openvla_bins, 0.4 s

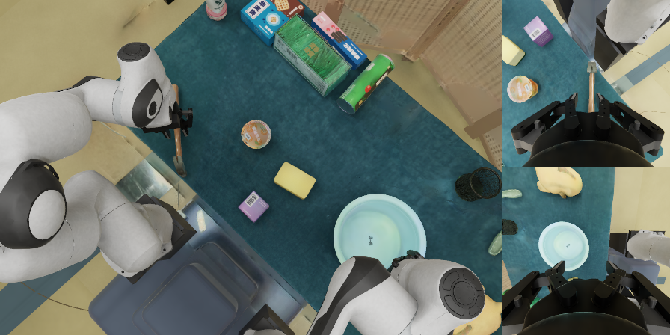R 290 241 891, -2 20 98, -71 69 -15, 85. L -213 -101 1160, 11 45 89, -99 15 5, 40. Camera 1238, 0 -19 -98

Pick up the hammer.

128 128 128 128 128 128 255 128 128 128 128 127 128 120
